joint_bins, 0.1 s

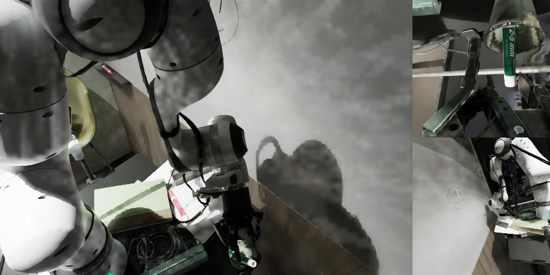R joints -13 16 -3 -147 -62 119 155, 277 -252 112, -43 -68 -59, 87 -48 -9, 40. Camera 31 -362 757, 50 51 -70, 71 -70 0

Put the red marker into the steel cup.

128 126 129 127 130 129 125 114
